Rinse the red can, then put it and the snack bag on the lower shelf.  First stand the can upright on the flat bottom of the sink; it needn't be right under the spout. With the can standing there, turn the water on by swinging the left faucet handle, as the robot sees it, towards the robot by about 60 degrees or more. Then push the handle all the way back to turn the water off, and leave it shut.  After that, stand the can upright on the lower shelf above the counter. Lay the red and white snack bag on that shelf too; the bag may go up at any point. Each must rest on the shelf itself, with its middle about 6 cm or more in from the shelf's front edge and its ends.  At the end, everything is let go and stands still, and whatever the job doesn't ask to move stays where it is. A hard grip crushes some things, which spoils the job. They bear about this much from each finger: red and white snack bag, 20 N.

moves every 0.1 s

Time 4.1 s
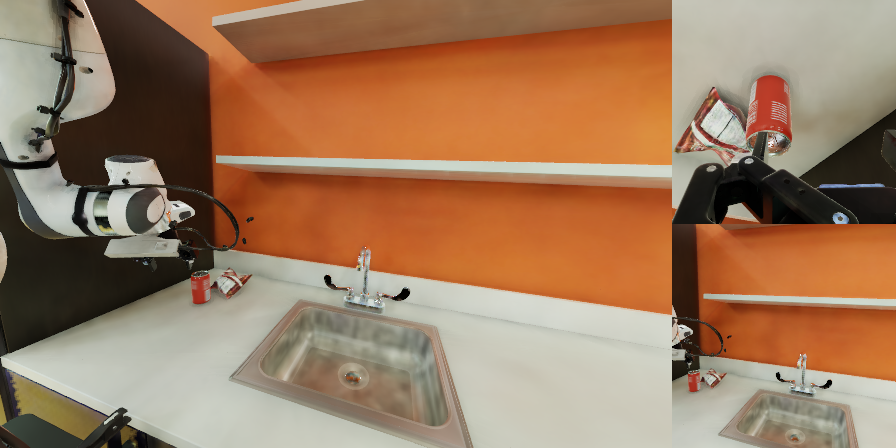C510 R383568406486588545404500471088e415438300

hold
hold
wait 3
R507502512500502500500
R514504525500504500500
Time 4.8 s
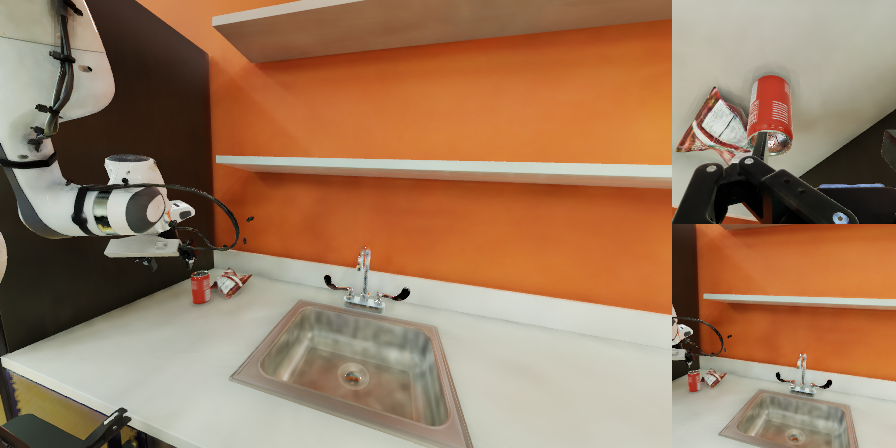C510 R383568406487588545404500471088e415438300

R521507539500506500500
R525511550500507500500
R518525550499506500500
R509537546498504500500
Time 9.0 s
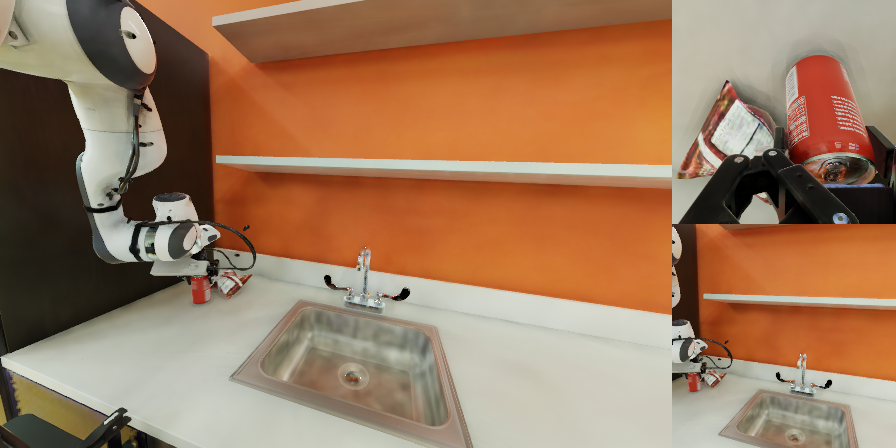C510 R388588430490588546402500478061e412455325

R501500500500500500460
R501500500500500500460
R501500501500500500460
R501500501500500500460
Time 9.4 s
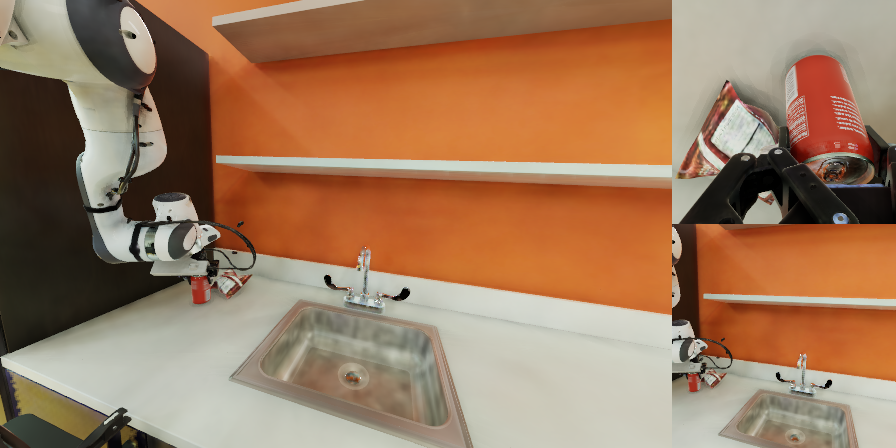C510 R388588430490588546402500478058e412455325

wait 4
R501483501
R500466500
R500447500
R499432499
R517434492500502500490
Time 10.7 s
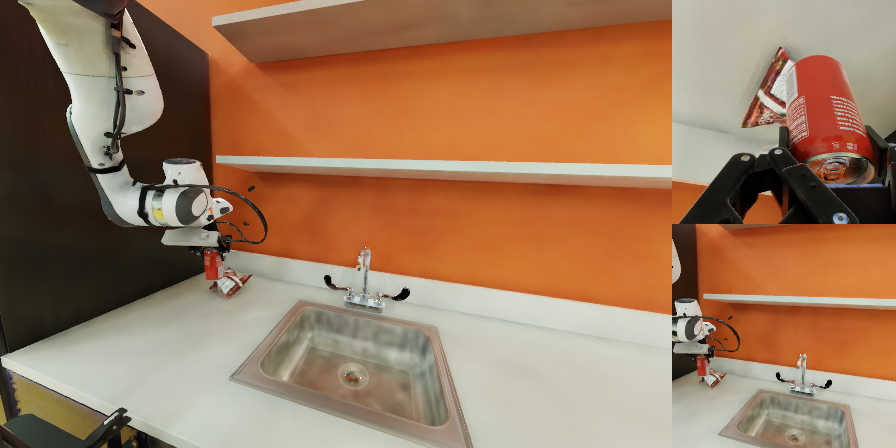C510 R402566428493588547401500486058e418443310

R579496473499514500490
R578495475501514500490
R576492478502515500490
R575491479503515500490
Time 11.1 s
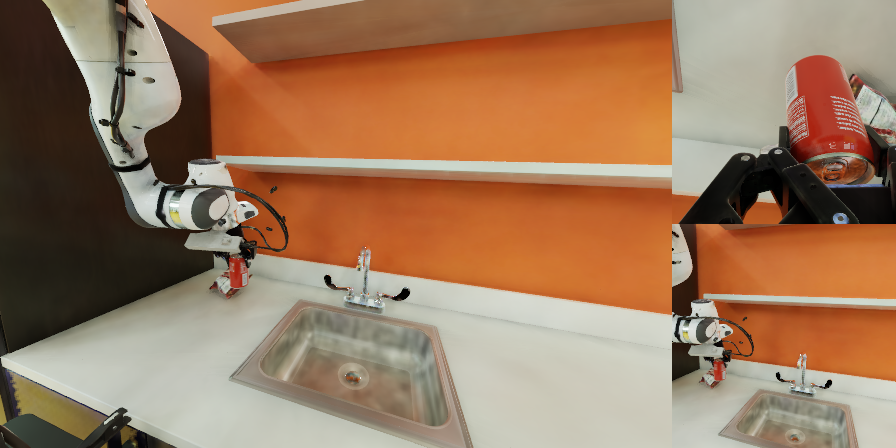C510 R430567419502589545400500503058e425440305

R575490480503515500490
R575490481503515500490
R576490482503515500490
R577491483503516499490
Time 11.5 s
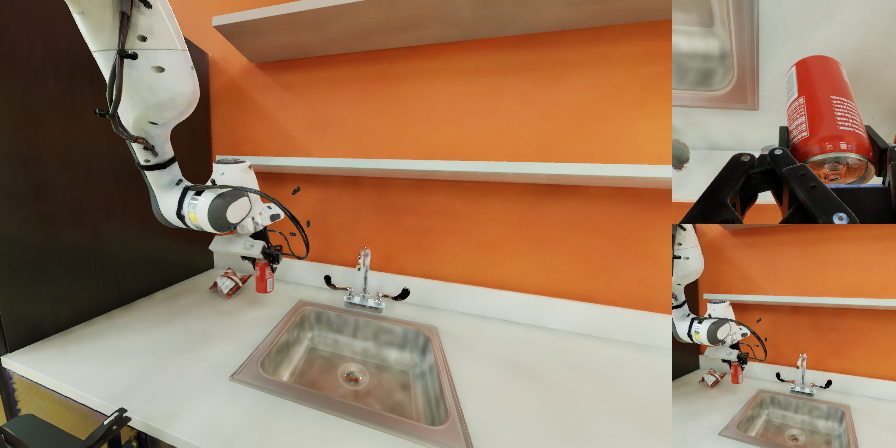C510 R454567412509590544402500520058e430438302

R577491484503516499490
R577491484503516499490
R577491485503516499490
R578494486503515499490
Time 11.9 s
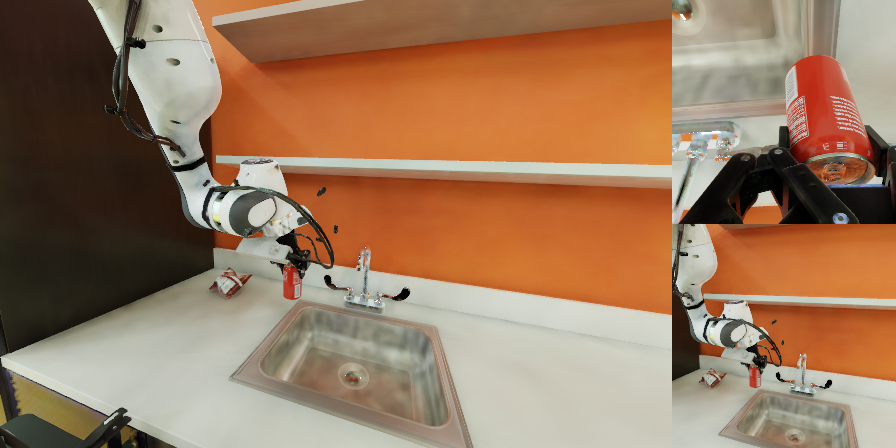C510 R475567406515590542406500534058e434438300

R578497488503515499490
R567516493503512499490
R556535499503510499490
R535556507502506499490
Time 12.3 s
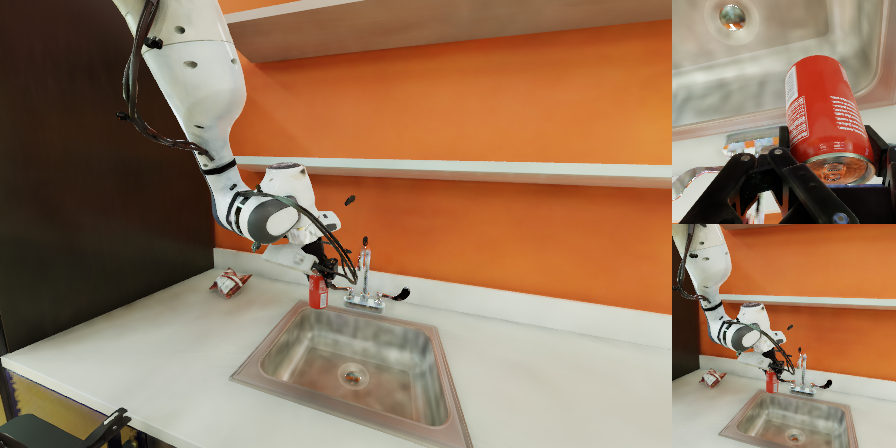C510 R497571398521589539412500548058e441441302

R520570513502503499490
R510577518502501499490
R506579519503501499490
R507576519503500498490
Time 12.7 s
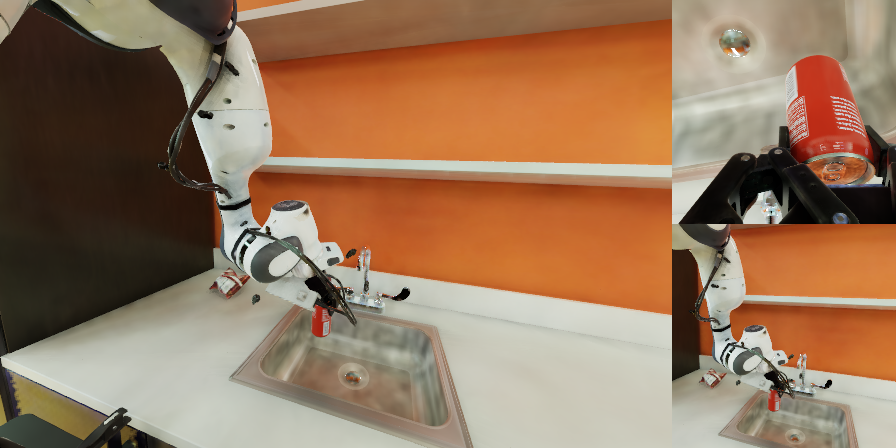C510 R499592397522590538413500550058e451451314

R508574519504500498490
R508564519504500498490
R507554519504499498490
R507540518504499498490
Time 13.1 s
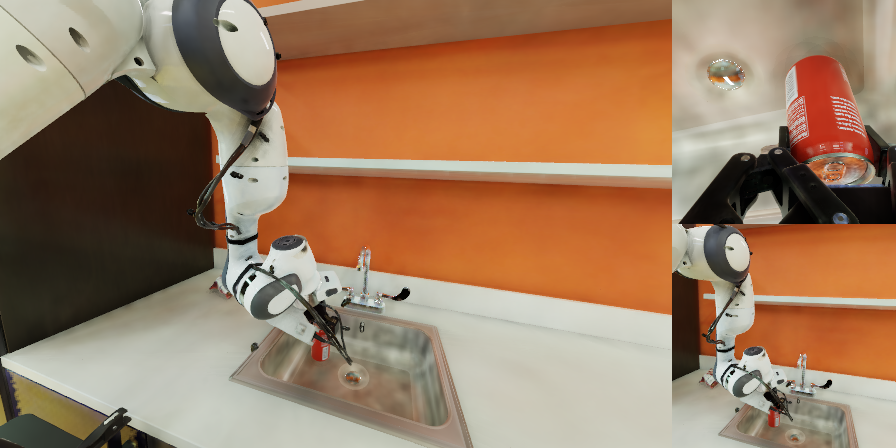C510 R499609397523590538414501550058e458463324

R506530517504499499490
R505520516504499499490
R505514515504499499490
R504508514503499499490
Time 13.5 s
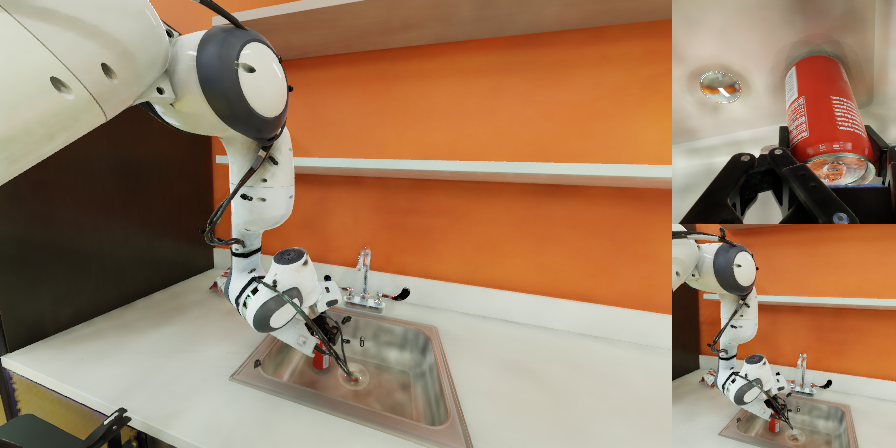C510 R500617398523590538414500550058e461470327

R503505513503499499490
R502502512503499499490
R502502511503499499490
R501502511503499499490
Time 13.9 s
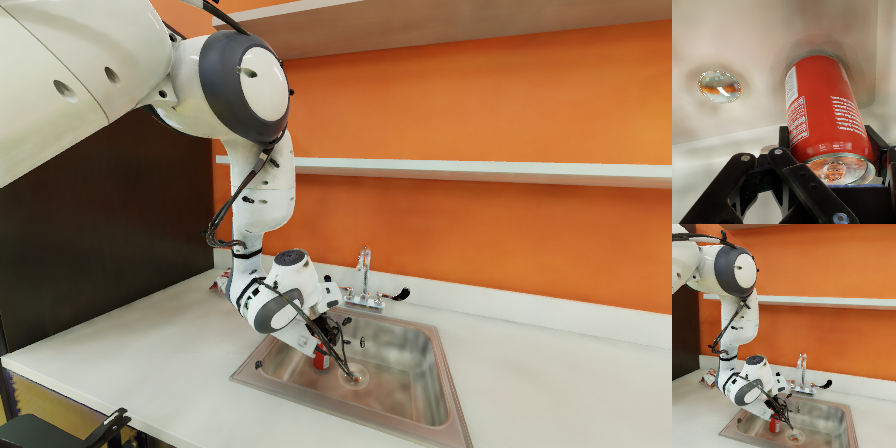C510 R500617399523590538414500550058e462471328

R501502511503499499490
R501502509503499499490
R501502506
R501502503
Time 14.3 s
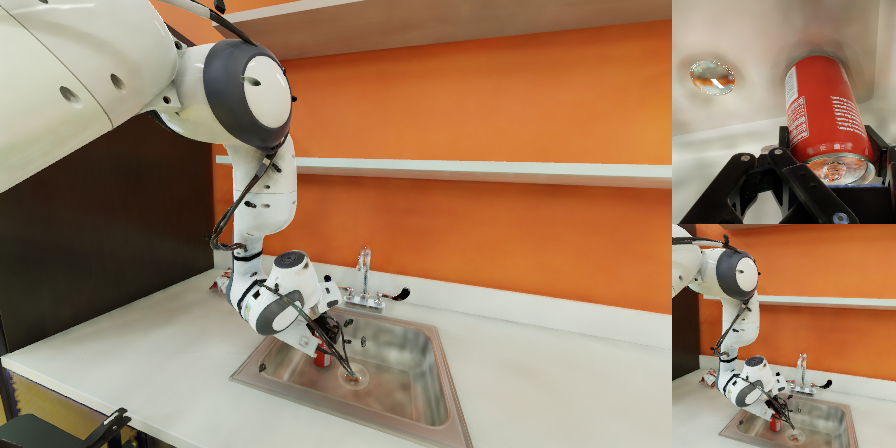C510 R500618401523588541413501549058e462473328

hold
hold
hold
hold
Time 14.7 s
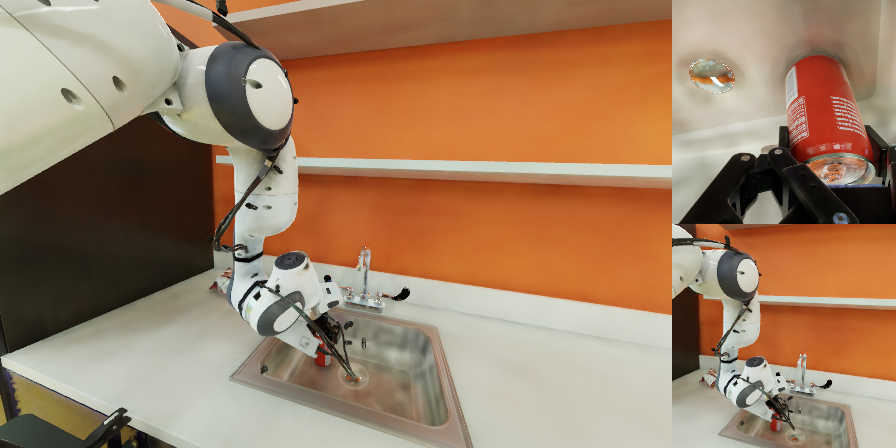C510 R501618402523588541413500549058e463473328

hold
hold
hold
hold
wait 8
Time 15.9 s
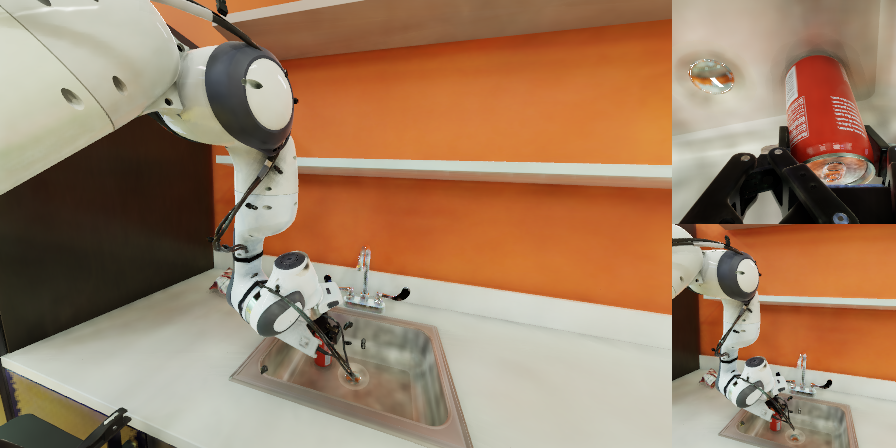C510 R501618402523588541413500549058e463473328

R499500499499500500530
R499500499499500500530
R499500499499500500530
R499500499499500500522
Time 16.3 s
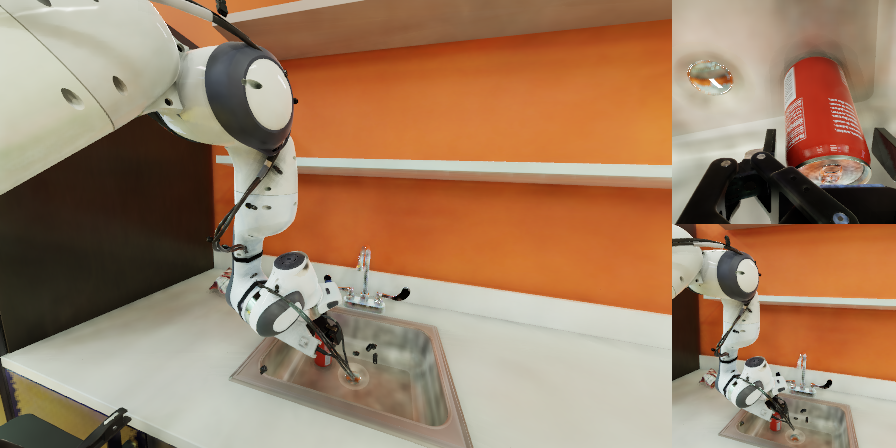C510 R500618402523588541413500549080e463473328

R500500499500500500512
hold
R502499499
R502499499
R502499499
R502499499
R502499499
hold
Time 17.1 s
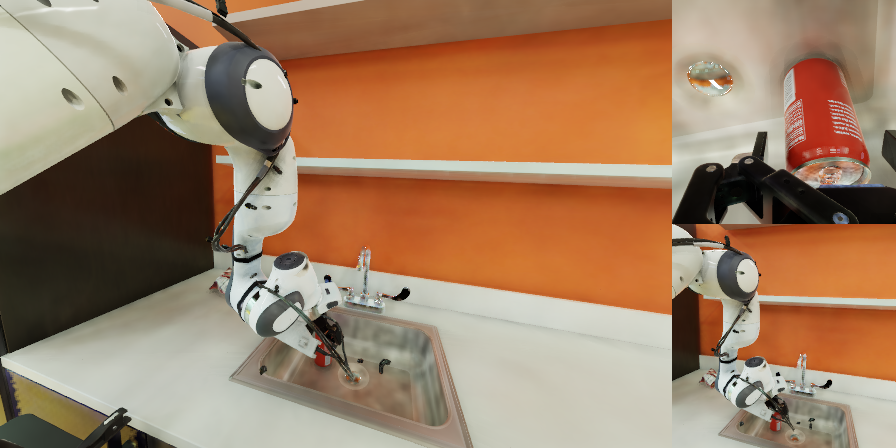C510 R500618402523588541413500549088e463473328

hold
R497486494
R493472488
R487455486500501501500
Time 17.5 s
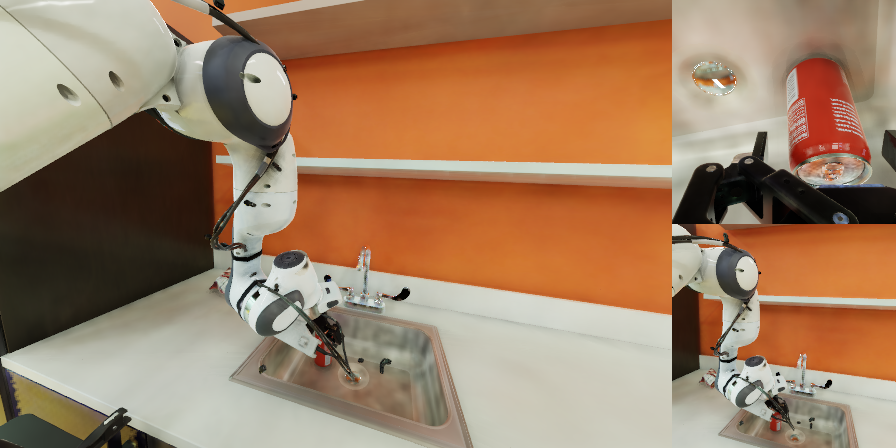C510 R500616400523588541413500550088e462471327

R482442486500503503500
R474434501499508508487
R467430515497513513487
R463430530496517515481
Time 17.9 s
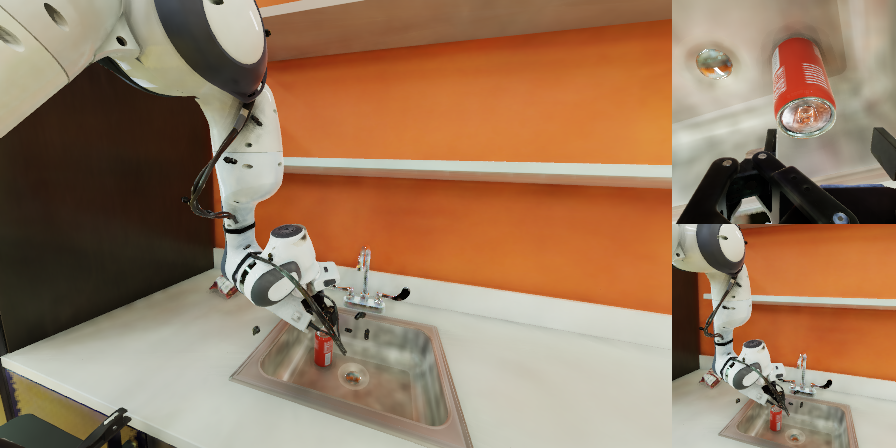C510 R496600401521590538418495557074e453458321

R461430540497519516491
R466442551498521515485
R473456558498522515494
R486477562498523513492
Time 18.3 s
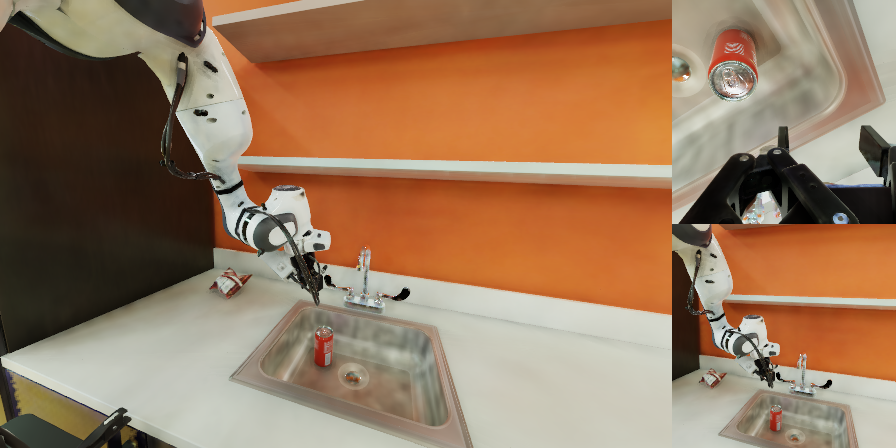C510 R486582415514594532433485572058e436450319

R496493566499522511500
R502505562499519508500
R505513559499517507500
R504515550499513505500
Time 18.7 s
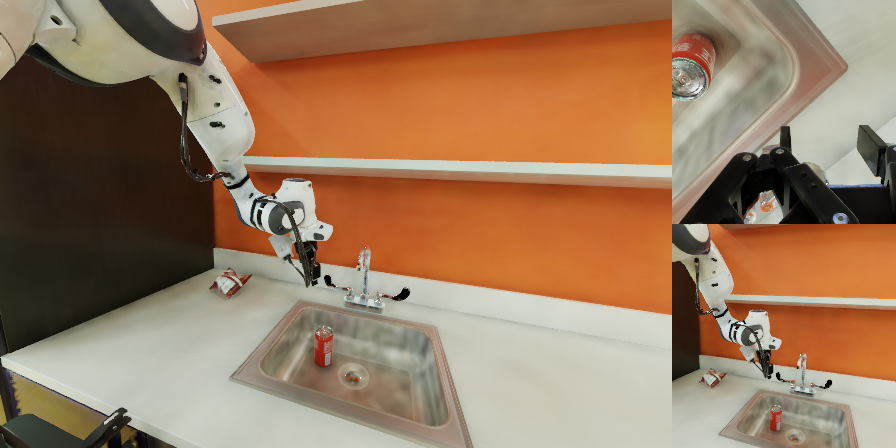C510 R485579427511595529448481583056e433454324

R501513543500510504500
R499510532500506503500
R496507523500503502500
R495504516
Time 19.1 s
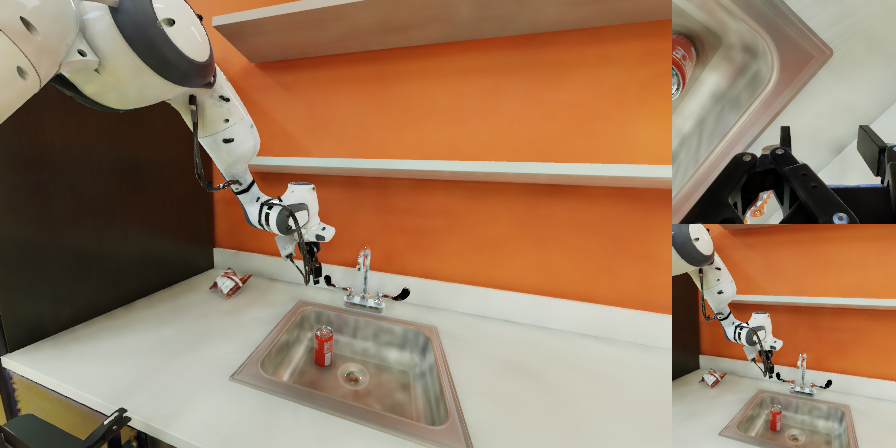C510 R487582435511596527456480588056e433460330

R494503513
R494502511
R493503510
R494503509
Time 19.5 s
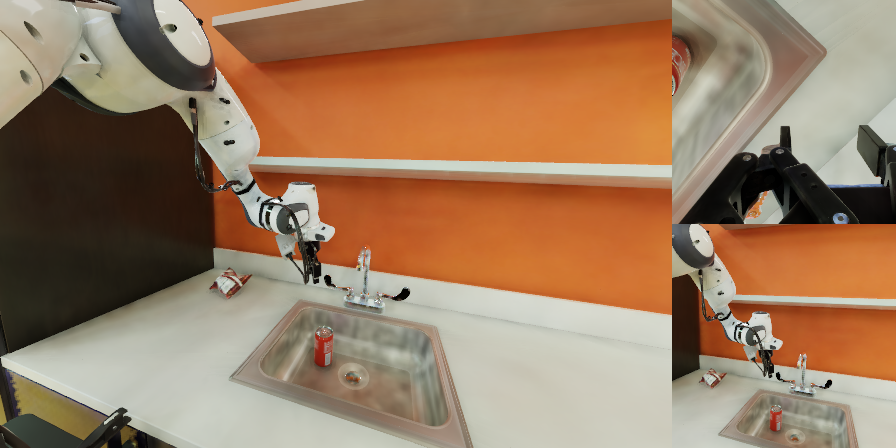C510 R486582437510596527457480588056e433461331

R496503506
R499502503
hold
R502500499
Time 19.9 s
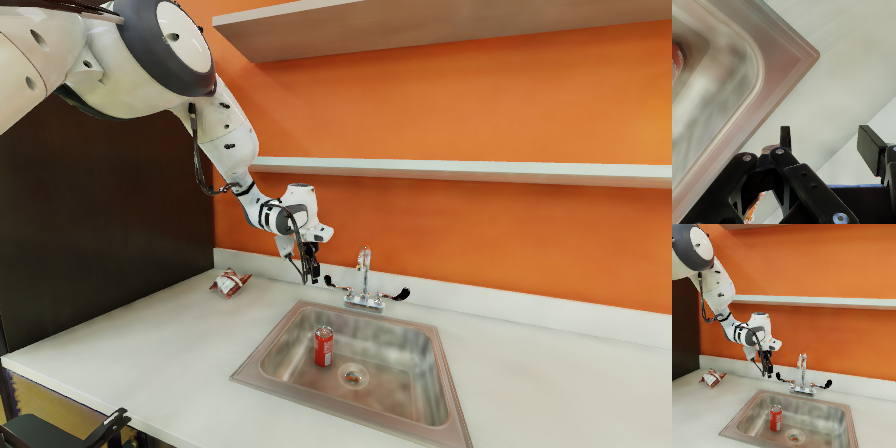C510 R486583438510596527457480588056e432462332

R501499498
hold
hold
hold
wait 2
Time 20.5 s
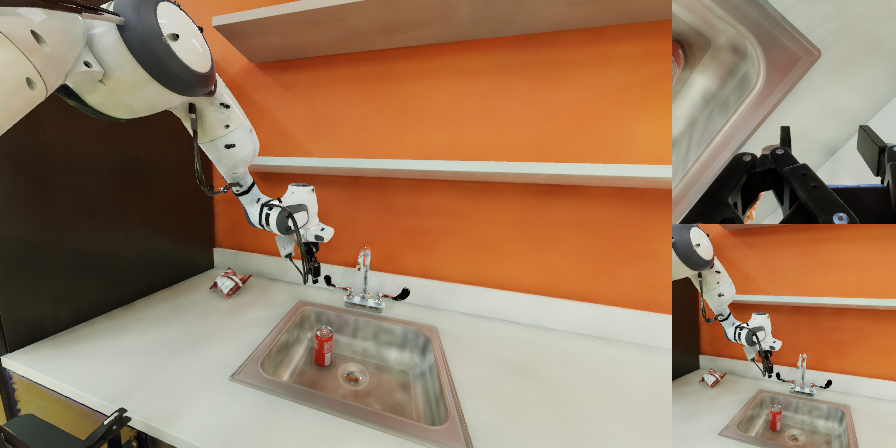C510 R486583438510596527457480588056e432462332

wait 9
R499499499
R499499500
R499499500
hold
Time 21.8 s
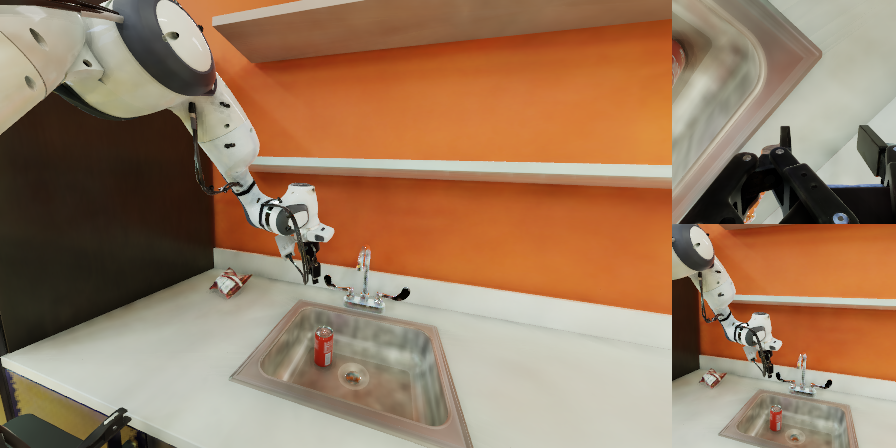C510 R486583438510596527456480588056e432462332

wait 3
R512504500500504501500
R523508500499508502500
R534512500498512503500
R540515503498514503500
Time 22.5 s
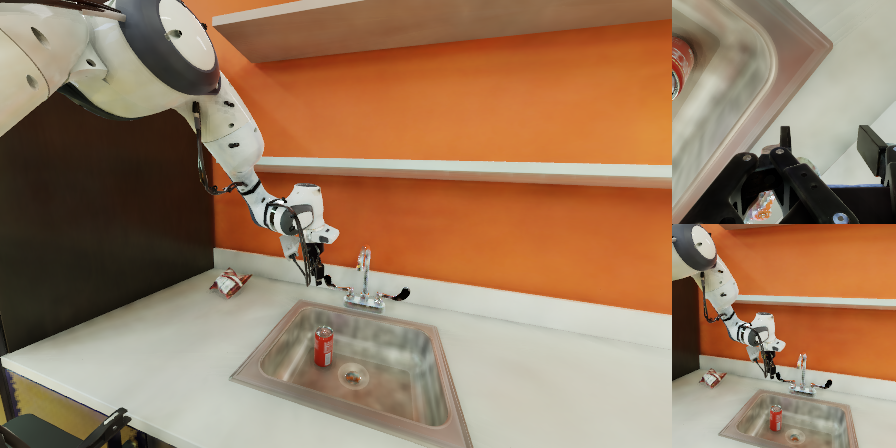C510 R489583436509596526460480590056e434462332

R539518502499510500481
R535520501500505498481
R525518491501496494478
R518513484503489491488
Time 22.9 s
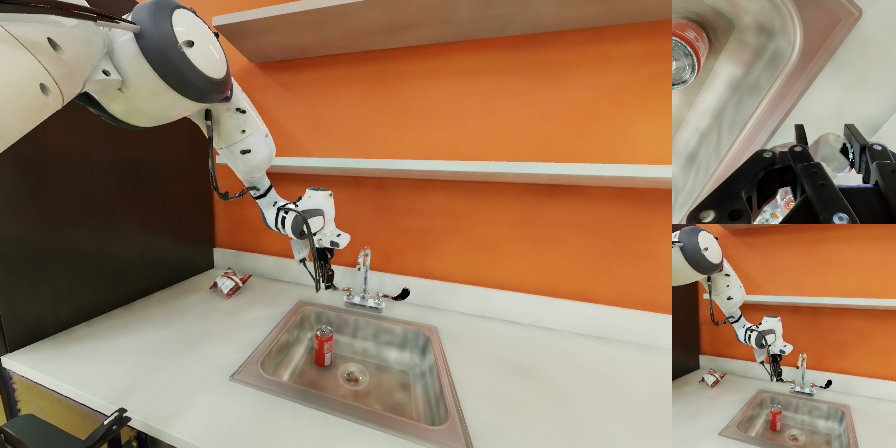C510 R499587433510596525464480591032e439464332

R518509477504484489500
R519506469504483488500
R523502466503483488500
R526499466503483488500
